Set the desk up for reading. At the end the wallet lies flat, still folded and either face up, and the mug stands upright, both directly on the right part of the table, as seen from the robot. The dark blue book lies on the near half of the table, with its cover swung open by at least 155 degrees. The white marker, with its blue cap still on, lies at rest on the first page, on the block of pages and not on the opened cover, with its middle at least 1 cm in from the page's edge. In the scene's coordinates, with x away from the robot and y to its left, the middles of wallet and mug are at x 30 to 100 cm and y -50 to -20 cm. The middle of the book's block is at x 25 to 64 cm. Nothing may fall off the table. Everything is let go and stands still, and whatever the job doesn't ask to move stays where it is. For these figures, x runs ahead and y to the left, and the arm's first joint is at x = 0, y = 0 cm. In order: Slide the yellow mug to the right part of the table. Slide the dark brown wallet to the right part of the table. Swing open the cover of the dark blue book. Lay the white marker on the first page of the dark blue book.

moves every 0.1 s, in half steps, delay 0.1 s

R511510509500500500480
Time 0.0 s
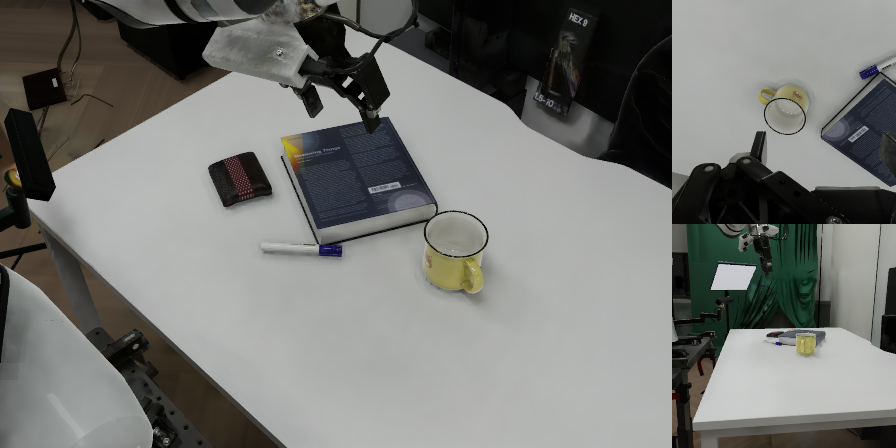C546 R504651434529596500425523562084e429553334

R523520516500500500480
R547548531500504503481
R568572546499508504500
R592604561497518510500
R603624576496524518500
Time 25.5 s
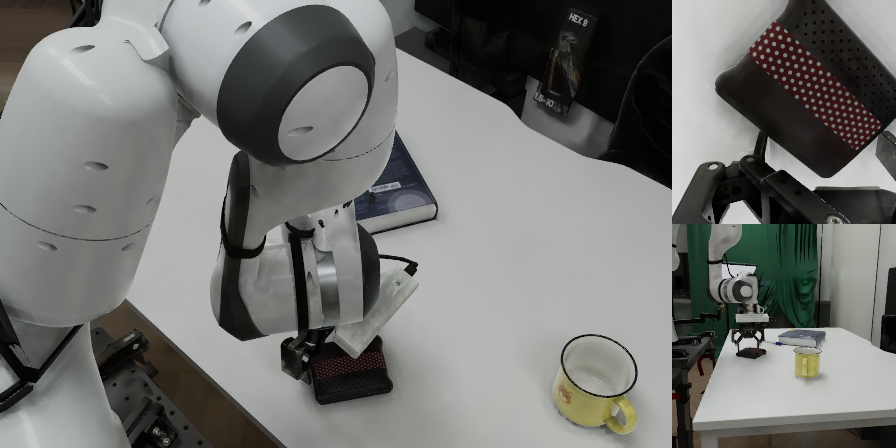C546 R496736405501600498441499419080e484571361

R541506466505502504500
R542508469505504504500
R543508470505506504500
R542508472505508504500
R544510476505512504500
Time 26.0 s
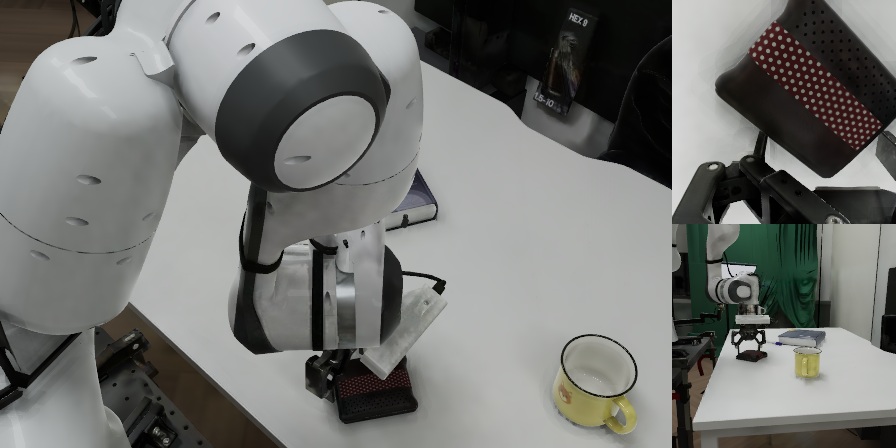C546 R505736398501600498439499420080e487571356

R546510477506514502500
R546510480504520501500
R548510481504526501500
R549512480503528502500
R548512477503530502500
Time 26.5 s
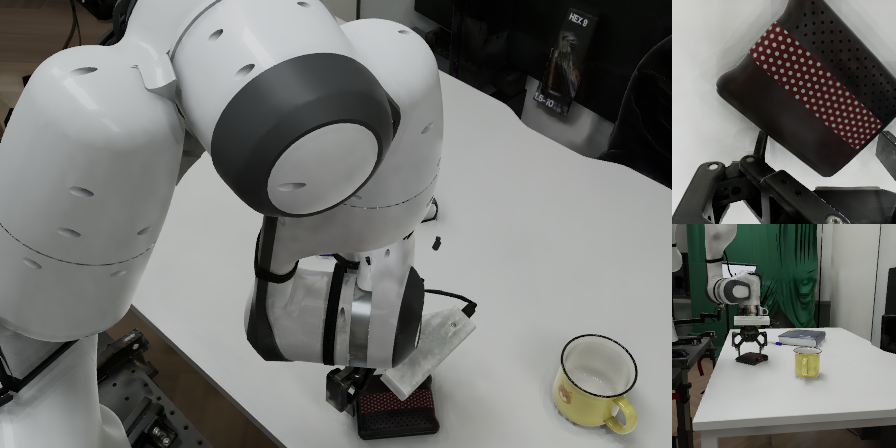C546 R512735392501600498431499428080e488571352

R549512473503526502500
R546514470503524502500
R543514468503520502500
R541516466503518502500
R540516465503518502500
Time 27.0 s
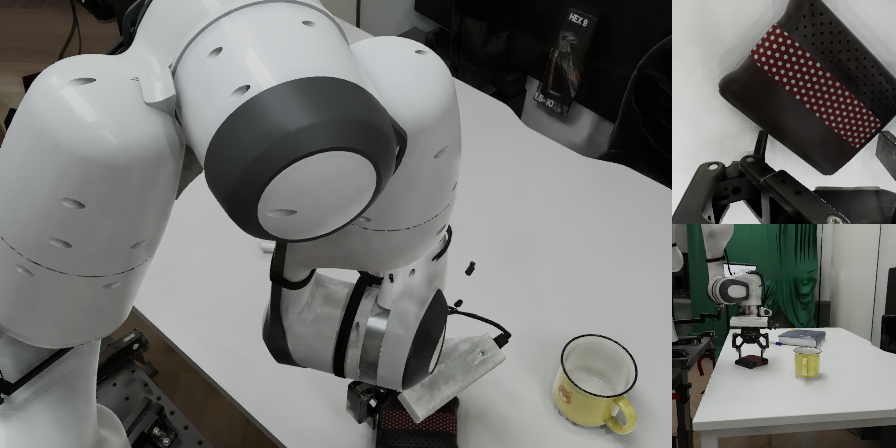C546 R521735385501600499419500441080e490571347

R540518465503518502500
R541518464503518502500
R540518462503520502500
R539518460503516502500
R536518457500510503500
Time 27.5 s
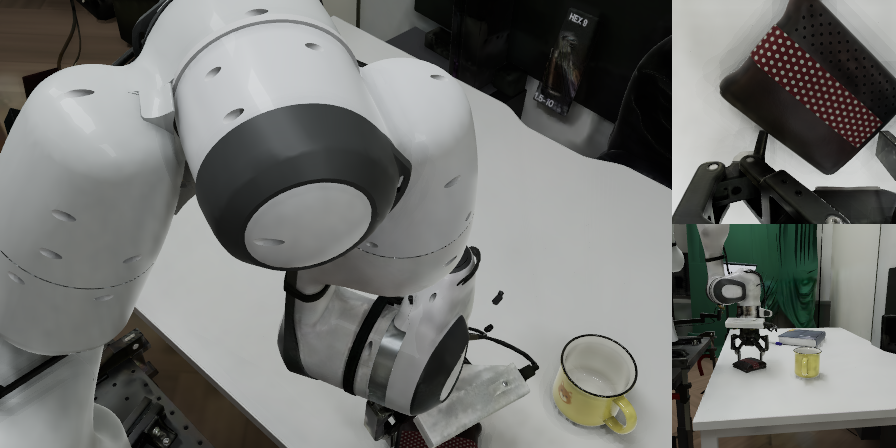C546 R527735377501600499413500451080e491571342

R534516456
R533516455
R533516455503498502500
R530516455503494502500
R530518455503490502500
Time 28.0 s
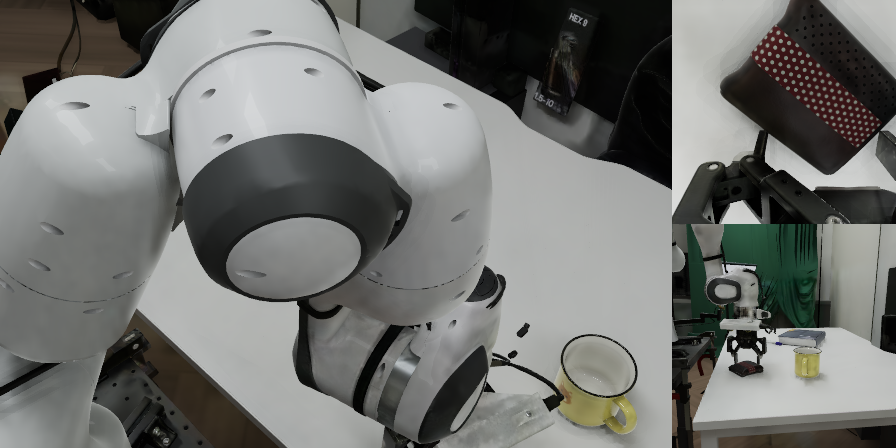C546 R532734369501600498412500452080e491571337

R532520456503488502500
R530520458503488502500
R532520459503486502500
R530520465503488502500
R527520468503490502500
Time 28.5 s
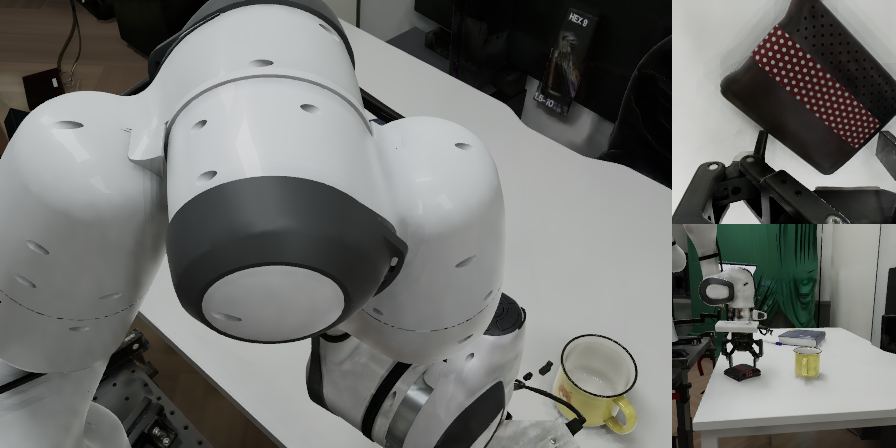C546 R536734360501600499416500446080e492572331

R522518482502494501500
R516518492
R512518501
R510518503
R510518503
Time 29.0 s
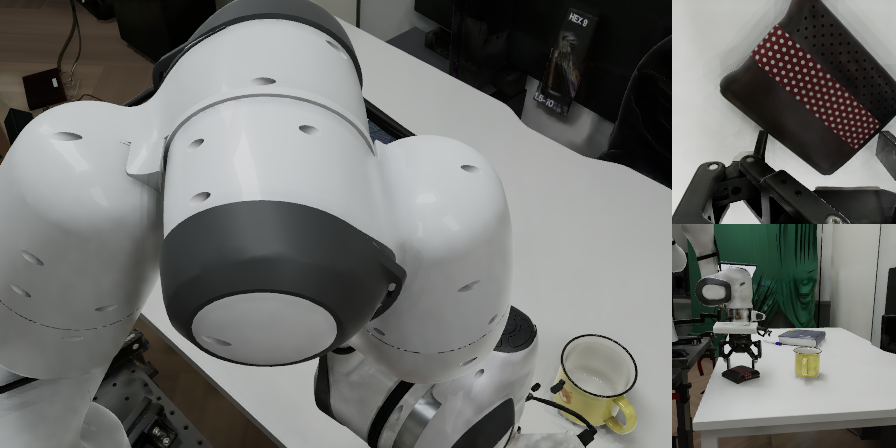C546 R538735356501600499417500444080e492572328

R510516503
R509516502
R509514502
R509512502
R510508500
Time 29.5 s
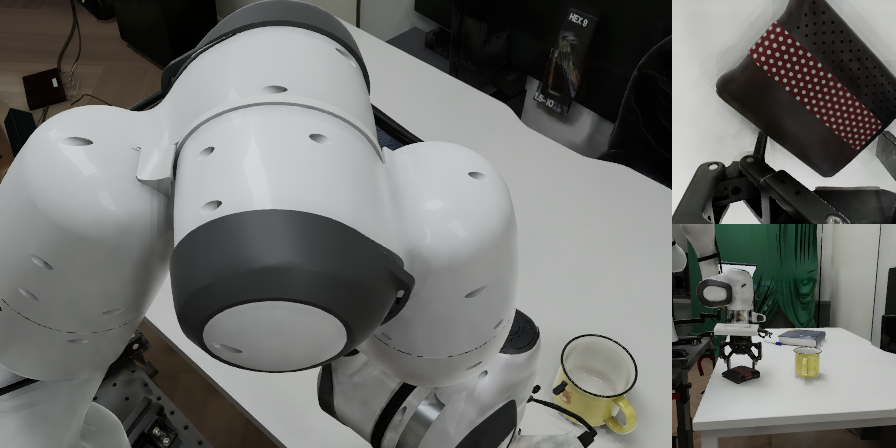C546 R538736357499600499418499443080e494574328

R509504502
R504498501
R499494502
R498492503
R496492502
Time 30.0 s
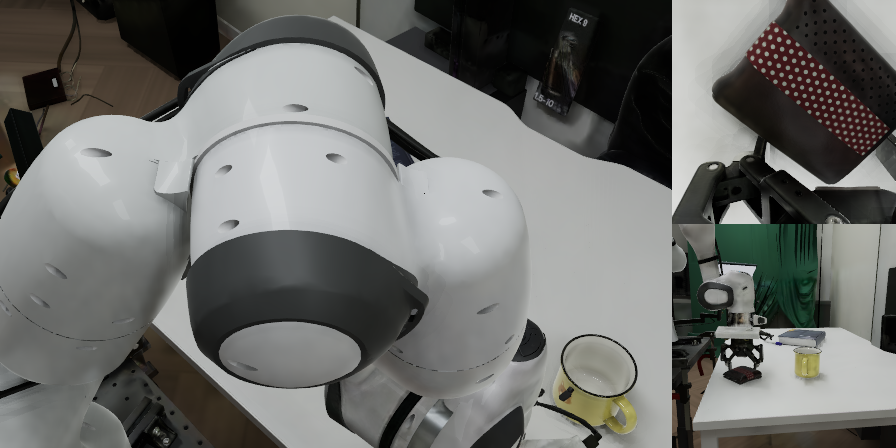C546 R540738357500600499418499443080e495575327

R496492502
R494492501
R494494501
R494494498
R494494498
R486476505
R479458511
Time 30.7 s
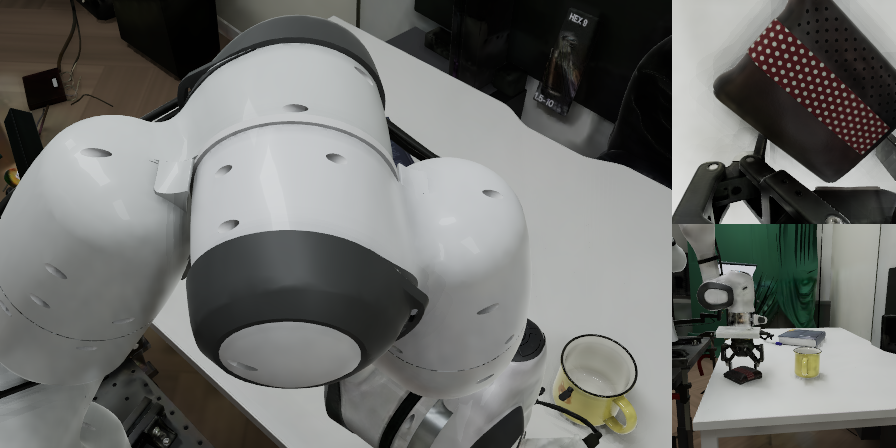C546 R540738357500600500418500442080e494574327

R473426515
R472402513
R454406545497502498500
R438420576497502495500
R423446605497504488500
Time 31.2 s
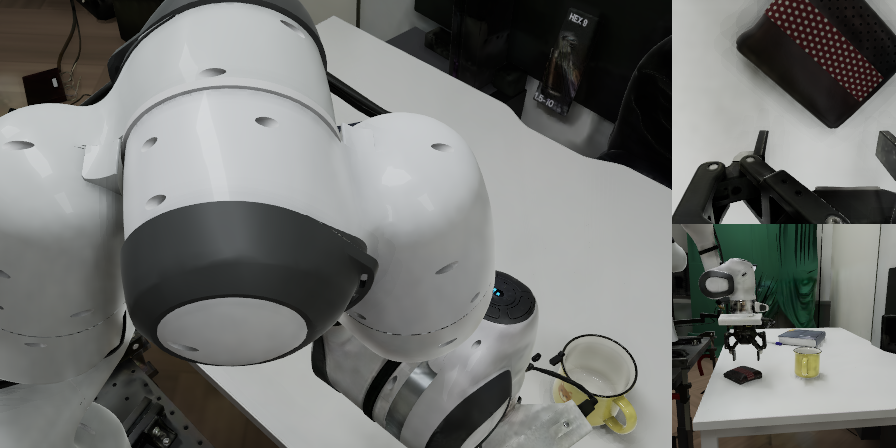C546 R537727365502600503418503443080e487568328

R422466622502510481500
R431476621503510477500
R443480612506510477500
R450476613507510475500
R459474610507510475500
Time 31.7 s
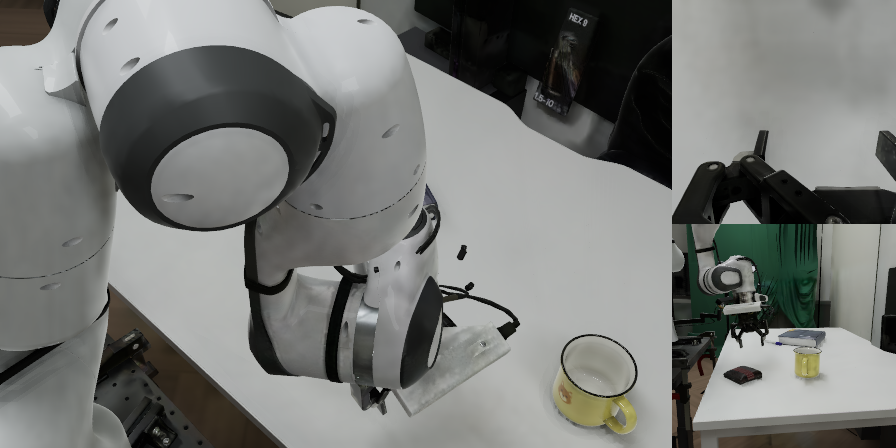C546 R522722387513599506416514447080e479563344

R480476591504508478500
R480474606505508474500
R492478588504506478500
R483476609507510472500
R473474631509510466500
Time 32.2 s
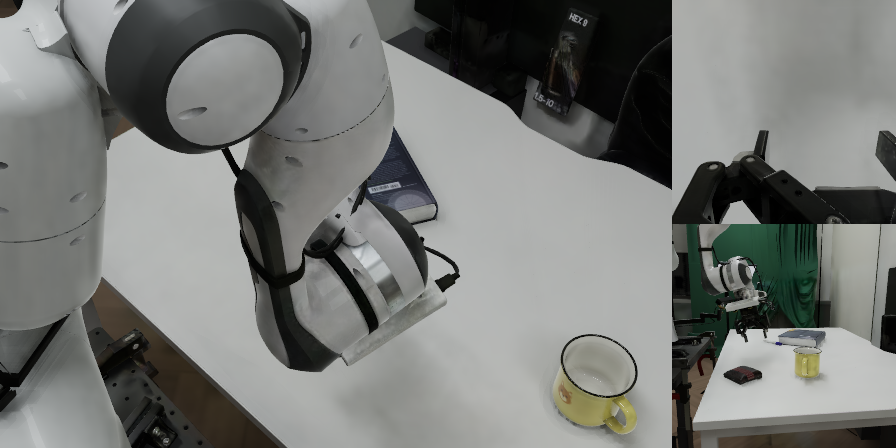C546 R512720404523597509415525453080e473563356

R459470656512512461500
R449468676514510460500
R444466679516510460500
R444470679518510461500
R442476675517512465500
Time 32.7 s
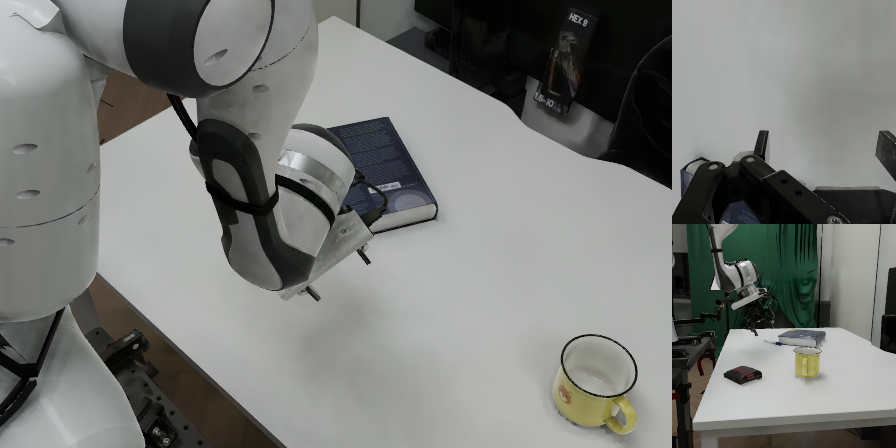C546 R502716431544589515420546461080e465563365

R437488674517514468500
R433500676515514471500
R430512677514514473500
R428520677514516473500
R432528665513514477500
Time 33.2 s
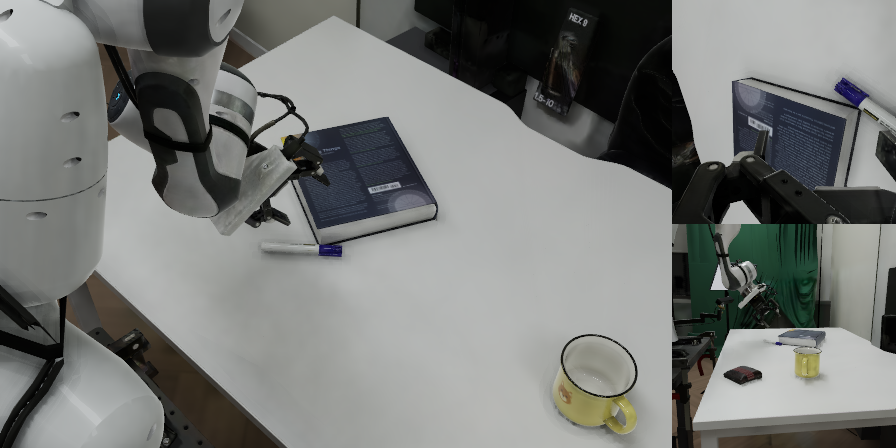C546 R490708462564573523432568473080e458567377

R435534652510514480500
R450538616503512490500
R465536587498512496500
R481532551496510499500
R493524525494508501500
